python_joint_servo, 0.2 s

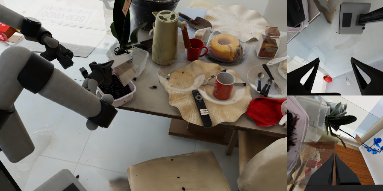R joints -40 24 -92 -99 -47 71 19, 469 19 182, 97 24 2, -10 33 94, 3. L joints -53 73 -75 -140 -7 58 -57, 302 184 145, -1 0 -100, -100 -1 1, 89. Camera -87 -751 990, 47 49 -73, 72 -69 0
right.servo_j([-0.704, 0.419, -1.598, -1.725, -0.815, 1.244, 0.328])
right.gripper.move(0.003)
left.servo_j([-0.927, 1.270, -1.309, -2.452, -0.114, 1.013, -0.991])
left.gripper.move(0.089)

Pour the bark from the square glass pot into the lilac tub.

right.servo_j([-0.702, 0.420, -1.597, -1.728, -0.818, 1.243, 0.336])
right.gripper.move(0.000)
